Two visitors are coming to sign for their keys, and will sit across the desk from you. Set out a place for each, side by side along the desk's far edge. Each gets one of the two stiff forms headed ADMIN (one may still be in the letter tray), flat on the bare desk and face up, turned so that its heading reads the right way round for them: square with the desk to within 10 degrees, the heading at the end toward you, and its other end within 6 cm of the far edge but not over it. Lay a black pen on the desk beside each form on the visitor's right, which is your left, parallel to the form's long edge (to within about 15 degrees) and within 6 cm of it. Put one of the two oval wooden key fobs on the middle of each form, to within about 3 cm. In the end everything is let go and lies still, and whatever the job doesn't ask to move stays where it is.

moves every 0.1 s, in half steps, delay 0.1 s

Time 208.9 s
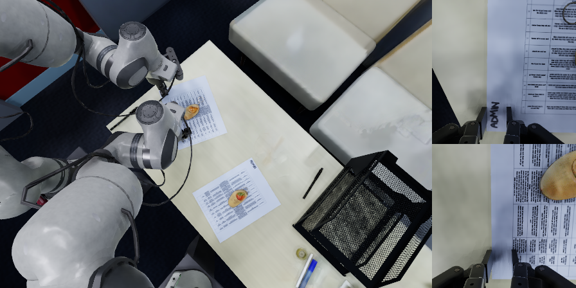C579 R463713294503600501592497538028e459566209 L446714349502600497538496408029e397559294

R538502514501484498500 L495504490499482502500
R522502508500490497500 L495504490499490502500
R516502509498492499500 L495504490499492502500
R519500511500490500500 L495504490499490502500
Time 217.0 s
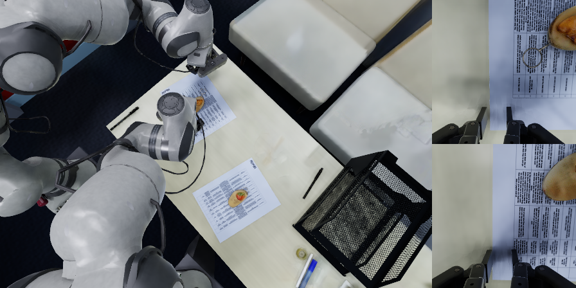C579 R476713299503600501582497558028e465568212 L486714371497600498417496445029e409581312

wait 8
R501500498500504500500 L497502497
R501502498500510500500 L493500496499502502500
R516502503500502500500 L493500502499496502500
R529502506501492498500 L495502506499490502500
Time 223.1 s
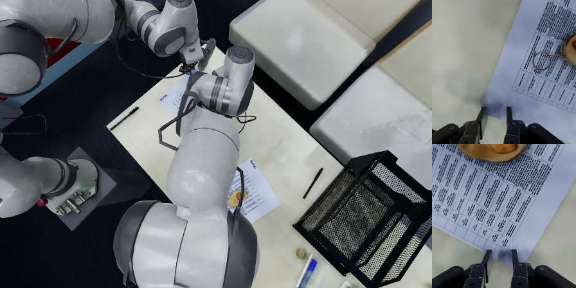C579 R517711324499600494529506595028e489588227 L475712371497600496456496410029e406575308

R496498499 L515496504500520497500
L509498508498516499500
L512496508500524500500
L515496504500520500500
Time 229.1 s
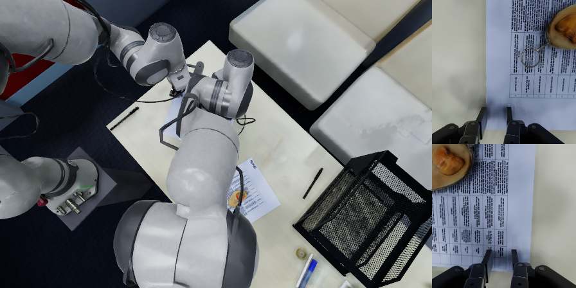C579 R517713324498600494529506595028e489588227 L463714347499600497471497404029e401563298

L494504482499494502500
L496504480499496502500
L494504479499494502500
L494504476497492500500
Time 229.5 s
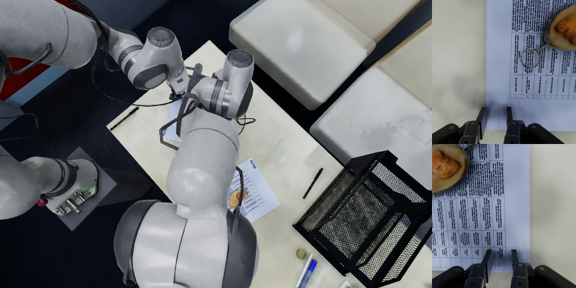C579 R517713324498600494529506595028e489588227 L463714344499600497476497403029e401562296

L494504476497494500500
L495504478499494502500
L497504482
L498504487
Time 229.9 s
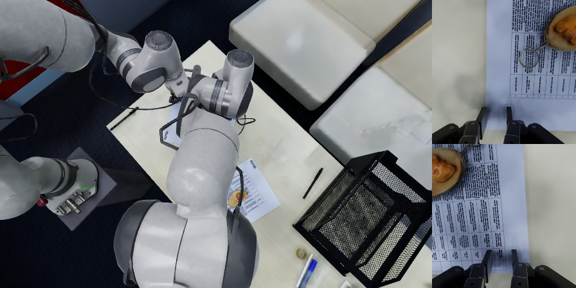C579 R517713324498600494529506595028e489588227 L462714342499600497480497402029e401561295

L500504494
L498504496
L498504496
L498504496
L498502496
L498502496
L498502496
R498486493 L498486493497498500500
R496470486 L498468490
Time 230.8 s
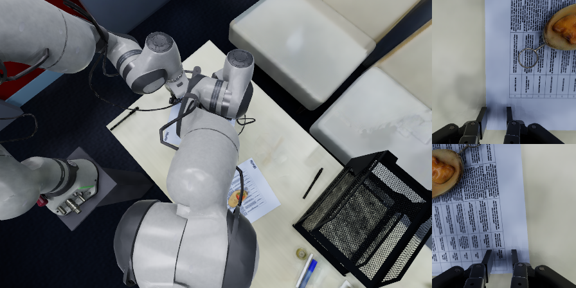C579 R517713323498600494529506595028e489586226 L462714341499600497480496402029e401561293

R491474458501498498500 L494470482500482500500
R486486439504496498500 L494484476500470500500
R487502426504494498500 L492502467500468500500
R487500432504496498500 L495500472501466498500
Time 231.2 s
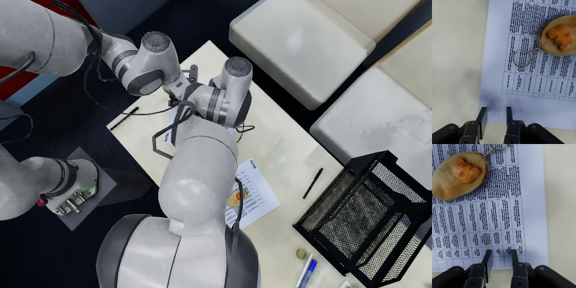C579 R514711313499600496527504596028e488578221 L460711335499600495499495400029e399558290

R488494434504496498500 L491494474503466500500
R486496433504496498500 L491494471501468498500
R487498432504496498500 L493498471501468498500
R488496434 L493498471501466498500
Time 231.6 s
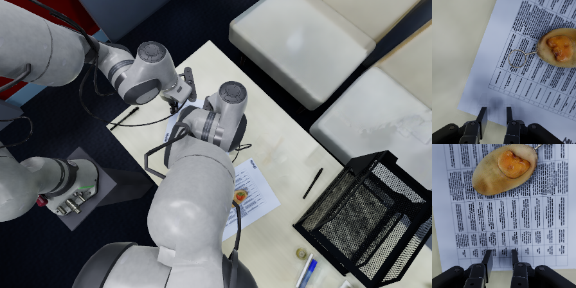C579 R511711299499600499524501597028e486569213 L458711329500600496524496403029e399556286

R488496434504496498500 L493496471502466501500
R486496433504494498500 L493494471500466500500
R488498437504496498500 L494496474501466498500
R490496441504498498500 L492496472501468498500
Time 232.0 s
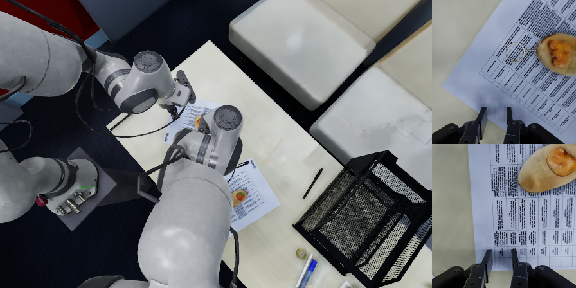C579 R508711285500600501521499598028e485562207 L456711322501600496549496413029e398554283

R495496469 L492498469501468498500
R499496489 L495496469501466498500
R502496504 L492496472500466500500
L493496471500468500500
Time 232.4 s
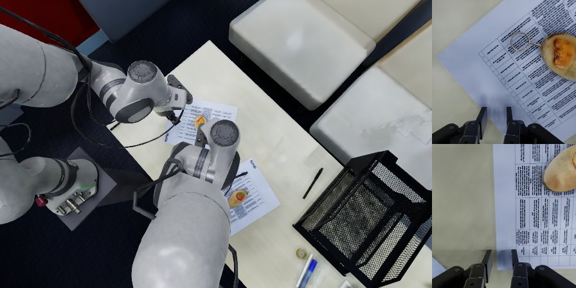C579 R508711282501600503521497598028e485560204 L454711315502600497570497428029e397553279

L495494472501468498500
L493496471503466500500
L492498469501466498500
L496496471501468498500
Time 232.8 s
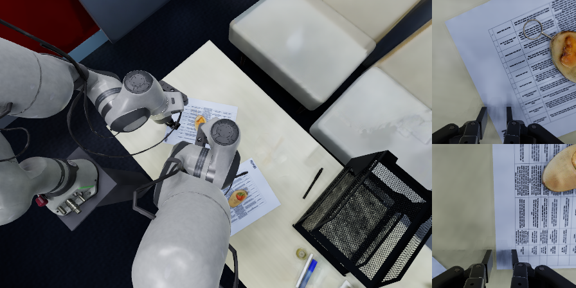C579 R508710282501600503521497598028e485560204 L452711309502600498584497446029e397552276

L497496485501482498500
L499496486500484500500
L498496487500478500500
L494498482500480500500
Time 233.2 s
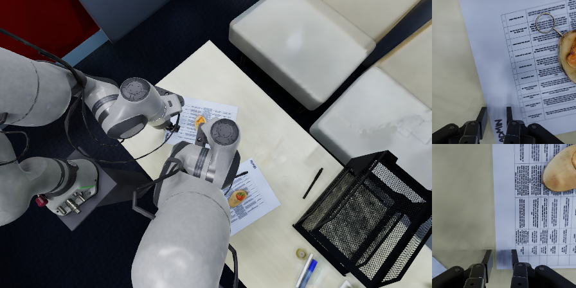C579 R508710282501600503521497598028e485560204 L451712305502600498593497463029e396551274

L501494490501490498500
L501496493501492498500
L501496493501486498500
L499496486500486500500
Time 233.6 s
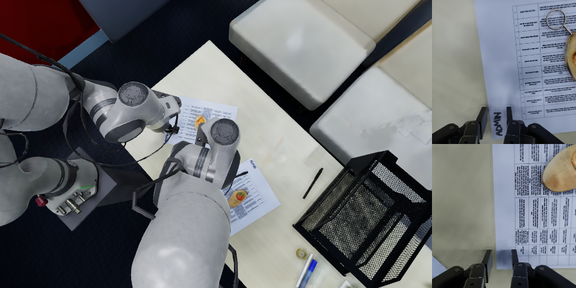C579 R508710282501600503521497598028e485560204 L450712302503600499596497472029e396550272

L499496486500486500500
L499496492500488500500
L501496496
L503496503
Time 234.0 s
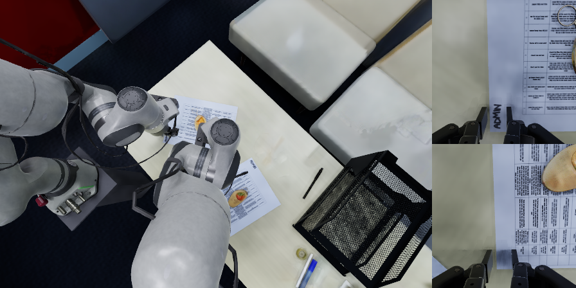C579 R508710282501600503521497598028e485560204 L449712300502600499598498480029e395550271

L503496503
L503496503
L504496501
L502498501
L502498501
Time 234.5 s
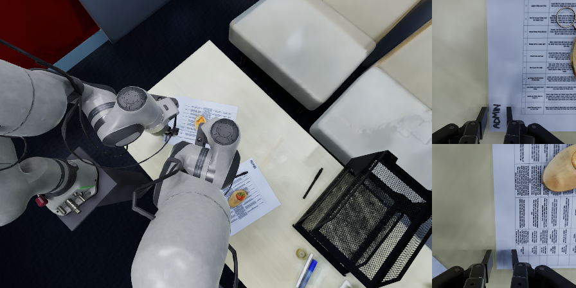C579 R508710281501600503521497598028e485560204 L450711300502600499598497480029e395550271

hold
L496502499
L490508499
L493506499
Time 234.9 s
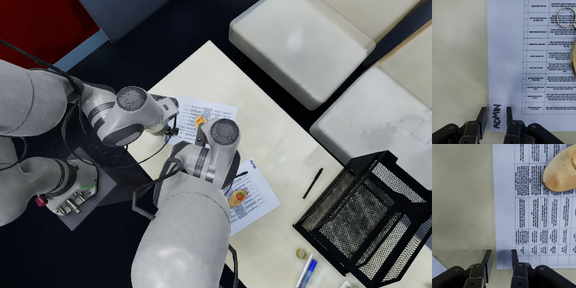C579 R508710281501600503521497598028e485560204 L449712300502600499598498480029e395550271

R494504500 L499506502
R490506499 L502508501
R490508499 L502508501
R496508502 L502508501
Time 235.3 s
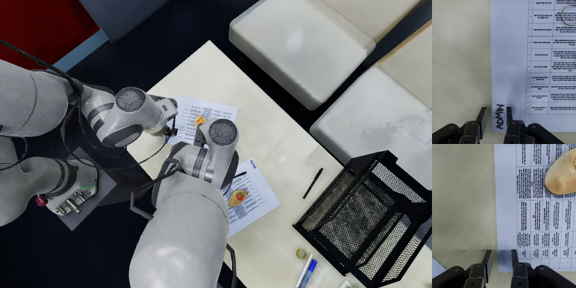C579 R506711281501600502521497598028e484560204 L448713300502600499598498480029e396550271

R500510503 L503504500
R500510503 L502506501
R500510503 L502506501
R500510503 L502508501
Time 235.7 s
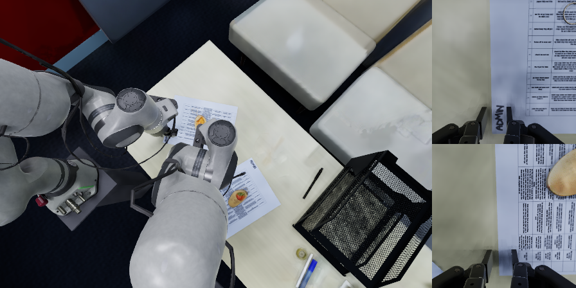C579 R506712281501600502521497598028e484560205 L448713300502600499598498480029e397551272

R502510504 L503506500
R500510506 L502506501
R499510504 L502508501
R500500500 L500500500
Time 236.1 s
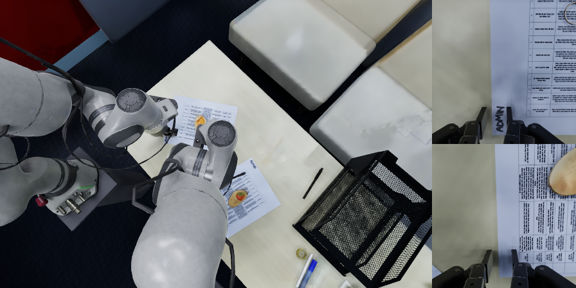C579 R506713281501600502521497598028e484561205 L448714300502600499598497480029e397551272

hold
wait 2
R500502500
R500504500 L500502500
hold
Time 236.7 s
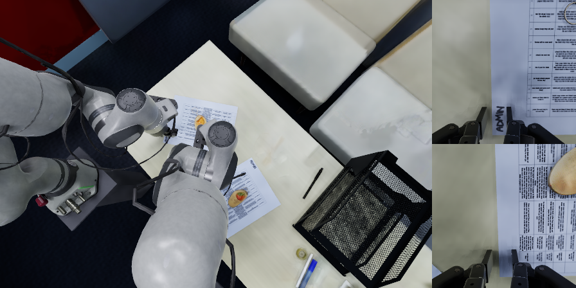C579 R506713281501600503521497598028e484561205 L448714300502600499598497480029e397551272

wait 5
R500502506 L503502500
R501502508 L507502498
R504502520500498500500 L510502498500498500500
R506502526500494500500 L515502497500496500500
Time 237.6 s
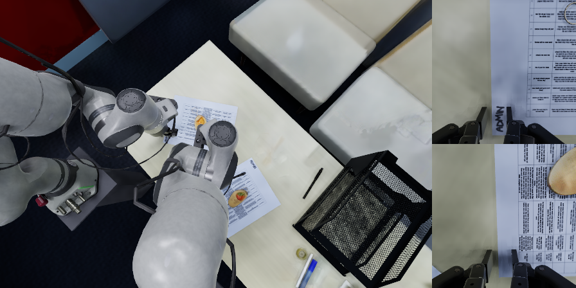C579 R507713282501600503520497598028e485561206 L449714300503600499598497480028e397551272

R508502531498490499500 L514502496500492500500
R510502532498488499500 L511502496500488500500
R507504535500486500500 L503504497500486500500
R507504535500484500500 L501502496500486500500
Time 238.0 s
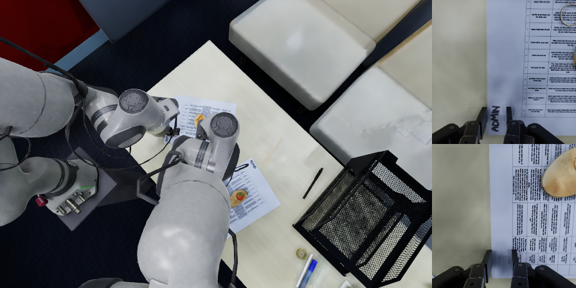C579 R508713288500600502511498599028e486564208 L450714300503600499599497489028e398551272

R507504535500486500500 L501502496500486500500
R506502536500486500500 L501502496500486500500
R506504536500486500500 L501502496500486500500
R506504534501486498500 L501502496500486500500
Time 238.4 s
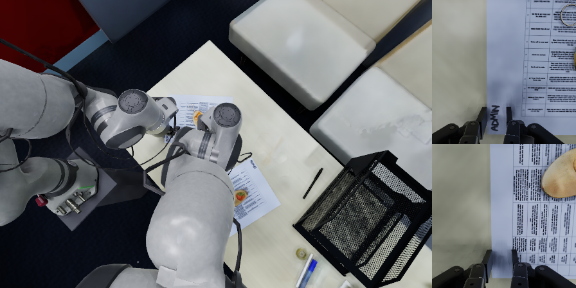C579 R509713293500600502502498600028e487566211 L450714300503600500600497498028e398551271

R504504535501486498500 L501502496499486502500
R503504534500486500500 L501502496499486502500
R503504537500484500500 L504502495500486500500
R502504538500484500500 L504502495500486500500
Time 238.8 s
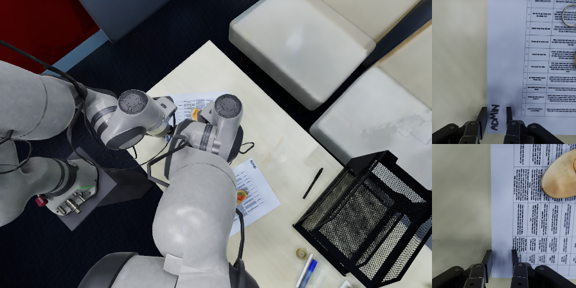C579 R510713300499600502489498599028e488569214 L451714300503600500599497511028e398551271

R499504536501486498500 L502502494500484500500
R500500500500500500500 L500500500500500500500
R500500500500500500500 L500500500500500500500
R502496486501492498500
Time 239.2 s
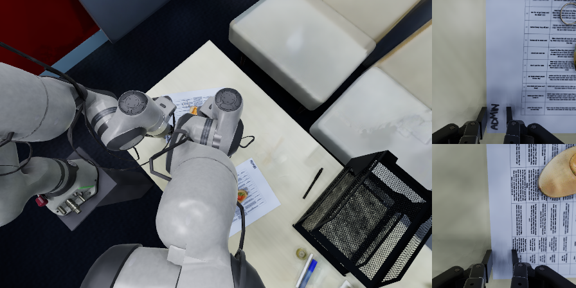C579 R509713302499600503486497599028e489570215 L451714299504600500599496516028e399551270

hold
hold
hold
hold
hold
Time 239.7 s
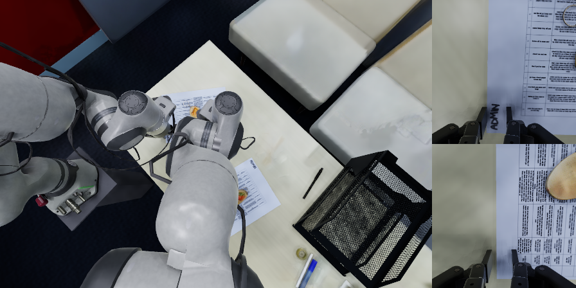C579 R509713301499600503485497599028e489569214 L451714299504600500599496517028e399551270

hold
hold
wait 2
R500504500497504500500 L500502500500504500500
R500506500497506500500 L500502500499510502500
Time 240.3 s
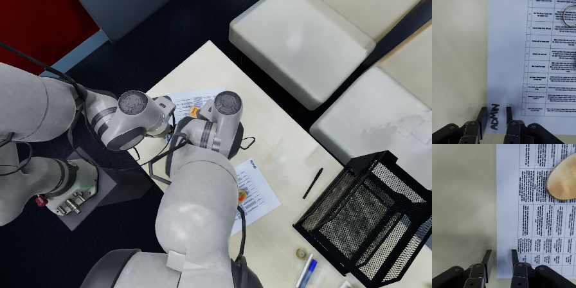C579 R509713301499600502486498599028e489569214 L451714299503600500599496515028e399551270

R502504507 L500502500499506502500
R501504511 L501502498
R500504518500498500500 L501502498502496501500
R498504524500494500500 L501502498502494501500
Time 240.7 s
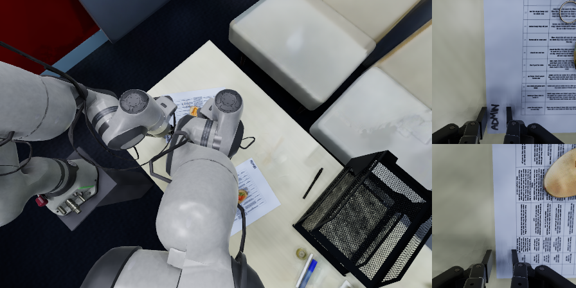C579 R510713303499600502487498599028e489570215 L451714299503600500599497514028e399551270

R498504527500490500500 L501502498500492500500
R497504531500488500500 L501502498500488500500
R497504531500486500500 L503502497500486500500
R497504531500486500500 L504502498501486498500
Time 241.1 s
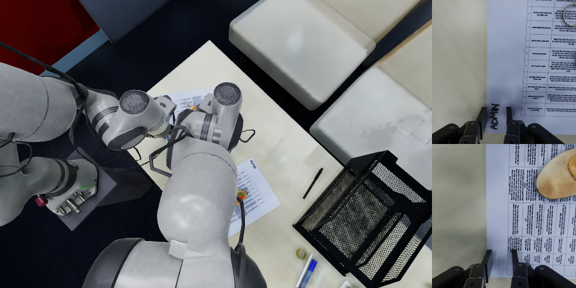C579 R509713308500600501478499598028e489573217 L451714299502600500598498522029e399551270

R497504529502488501500 L504502498501486498500
R497504529502488501500 L504502498501486498500
R495506530500486500500 L504502498500488500500
R494506529500486500500 L506502500500488500500
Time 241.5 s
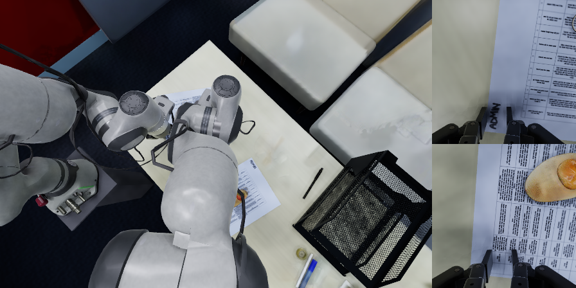C579 R509713313500600502469498595028e490576219 L451714299503600500595497531029e399551270

R493506530499486502500 L506502500500486500500
R494506529499486502500 L506502500502486501500
R491504532502488501500 L506502500503486500500
R490506531502488501500 L506502500501486498500
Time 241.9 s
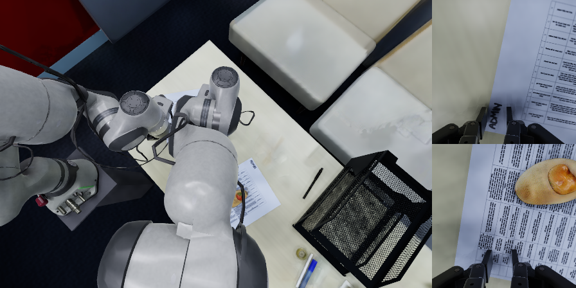C579 R507713319499600501460498592028e490579222 L451714299502600501592498540029e399551269

R489506525500488500500 L506502500501488498500
R492506522500490500500 L506502500500490500500
R493506520500490500500 L507502501500492500500
R495506512 L506502500
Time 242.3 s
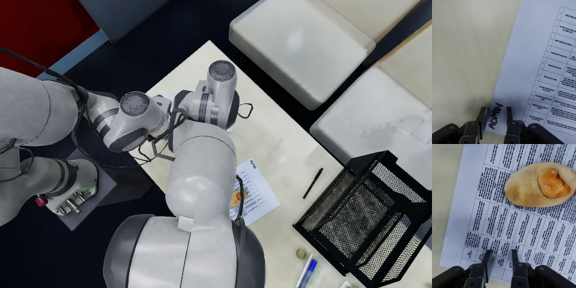C579 R506713323499600501453498588028e490582223 L452714299502600501588498547029e400552269

R495506512502496501500 L504502501501494498500
R493504515502494501500 L504502501501492498500
R492506519502492501500 L504502501503492500500
R493506518500494500500 L506502500503494500500
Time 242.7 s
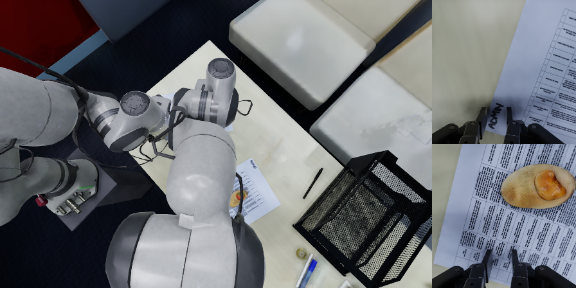C579 R505713325499600501449498586028e490583224 L452714299502600501586497551029e400552268

R495506509 L506502500
R495506506 L504502501
R497506503 L504502501
R497506503 L504502501
